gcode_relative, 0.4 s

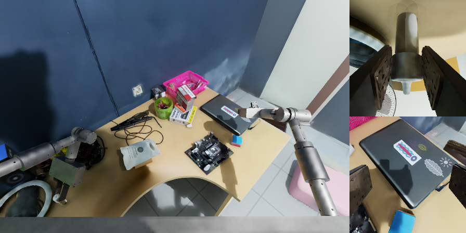R 727 -397 216, 73 0 -68, 0 -100 0, 78. L 338 517 76, -70 27 -66, -40 -91 5, 27. Base. Camera 83 -1 862, 69 0 -73, 0 -100 0

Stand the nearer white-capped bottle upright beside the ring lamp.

T2 G91 G1 X3.6 Y0.6 Z-6.2 A1.8 B-1.8 C-0.3 S16.8
